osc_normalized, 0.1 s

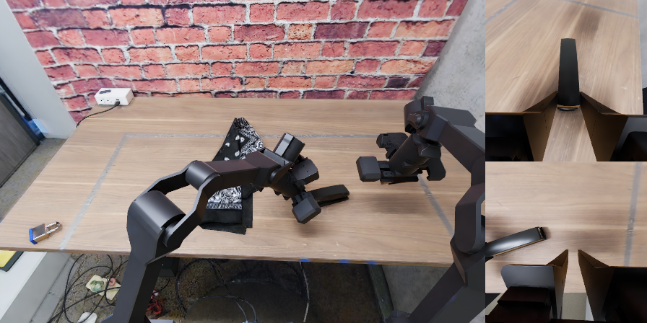R 377 -346 112, 23 -6 -97, 0 -100 6, 15. L 369 -143 48, 19 -63 -76, -95 -32 3, 28. Camera -54 18 633, 69 3 -72, 3 -100 -1

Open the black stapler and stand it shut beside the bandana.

[0.000, 0.000, 0.000, 0.000, 0.000, 0.000, 0.65, -0.001, 0.002, -0.008, 0.000, 0.000, 0.000, 1.00]
